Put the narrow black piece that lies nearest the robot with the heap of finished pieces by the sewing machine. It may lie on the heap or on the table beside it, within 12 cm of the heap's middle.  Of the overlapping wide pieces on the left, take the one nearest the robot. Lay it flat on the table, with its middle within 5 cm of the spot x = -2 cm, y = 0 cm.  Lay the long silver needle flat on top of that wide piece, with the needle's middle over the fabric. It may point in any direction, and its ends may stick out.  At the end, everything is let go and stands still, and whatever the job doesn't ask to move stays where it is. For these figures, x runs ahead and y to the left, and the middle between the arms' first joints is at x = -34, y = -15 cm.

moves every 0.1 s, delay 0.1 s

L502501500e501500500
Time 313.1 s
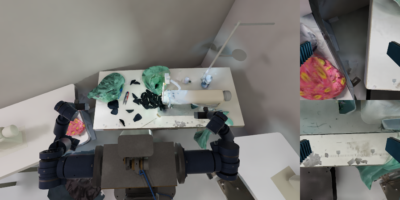C569 R594780325498595532600502502092e627761273 L376781337496595530600502506092e360761277

R500498502 L509506497498498498500e504502500
R500498502 L519511496496495496500e509503502
L528515495495494496500e513504503
L535518494494493495500e517505504
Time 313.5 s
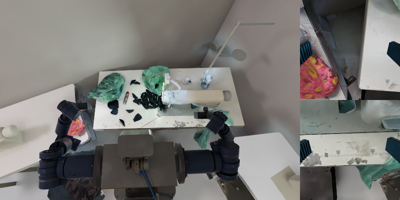C569 R594780325498595532600502502092e627761273 L382784337498596526599499511092e362762278

L541520491492492495500e520505504
L546520488492490495500e523505505
L549519487492490496500e525505504
L552519484492490497500e527504505
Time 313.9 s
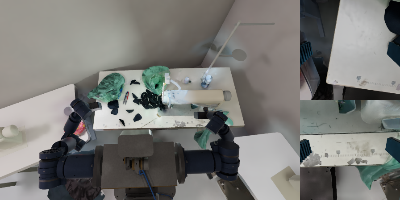C569 R594780325498595532600502502092e627761273 L400792334502599516596494526092e371763281

L553517482493489498500e528503504
L551515480493489498500e529502503
L549513479494490499500e528501503
L546511479495490501500e527500503
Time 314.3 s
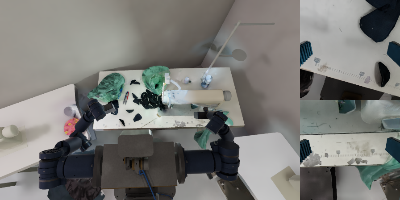C569 R594780325498595532600502502092e627761273 L423800327503600506590495543092e384764283

L542508480496491501500e526499502
L536506482497492501500e523499501
L530504484498493501500e520498501
L525503486499494501500e516498500
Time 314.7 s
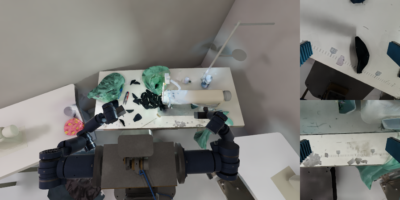C569 R594780325498595532600502502092e627761273 L441803320501600501583499555092e394763285

L517502489499495501500e512499500
L509501493e506500499
L503500497e502501499
L501500498
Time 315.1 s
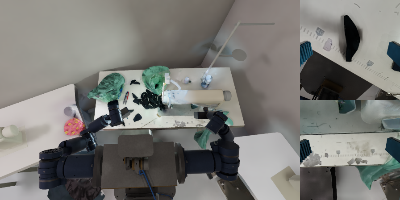C569 R594780325498595532600502502092e627761273 L447804317499600500580500560092e399763286

L500500498
L500500498
L500501498
L500501498
hold
L499501500500500500494
L500502501500499500494
L500502501500499500488
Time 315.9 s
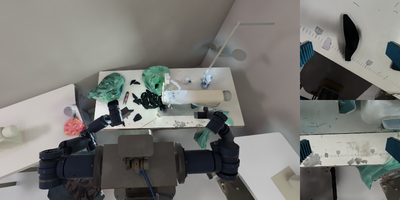C569 R594780325498595532600502502092e627761273 L448804317500600500580500560088e399763286

L500502501500500500488
L500502501500500500488
L500502502500499500488
L499502502500499500488e504503495
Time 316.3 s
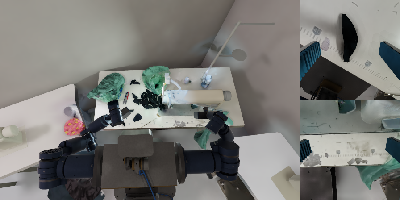C569 R594780325498595532600502502092e627761273 L448805318500600500580500561070e399763285

L500502501500500500488e505504494
L501502500500500500488
L500502501500500500488
L500502502500500500488
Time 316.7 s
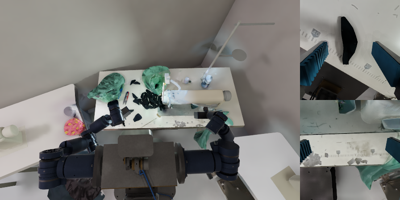C569 R594780325498595532600502502092e627761273 L447805318500600501579500561051e400764284

L500502501500500500492
L500502500
L500502500
L500502500e503504494
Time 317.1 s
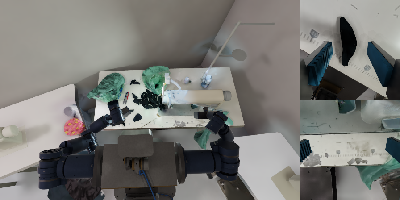C569 R594780325498595532600502502092e627761273 L448806319500600500579500561042e400764284

L500503500e504504493
L500503500
L500502500
L500502500
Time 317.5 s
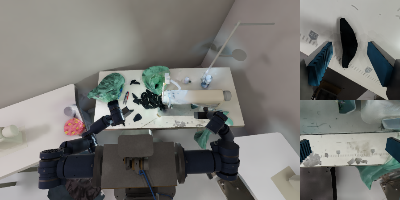C569 R594780325498595532600502502092e627761273 L447807319500600500579500561042e401765282

L500503500
L500503500
L500503500
L500502500e504503493
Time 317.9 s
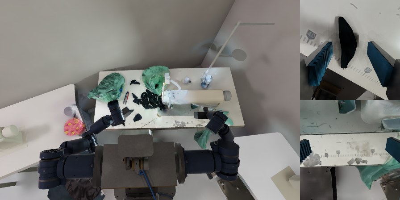C569 R594780325498595532600502502092e627761273 L448808319500600500579500561042e401765282

L499502500e504504493
L500503500
L500503500
L500502500
